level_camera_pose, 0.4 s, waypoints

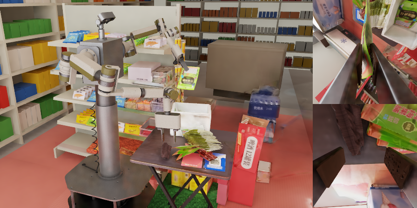R 74 783 1529, 6 100 -2, 94 -6 -34, 63. L 201 445 1899, 43 69 -58, 8 61 79, 10. Camera 909, 0 34 94, 100 0 0
R518696632506600498594494466063 L550611725543569442508561579010

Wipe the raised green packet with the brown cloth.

R524695630512599496593487466037 L550611725543569442508561579005
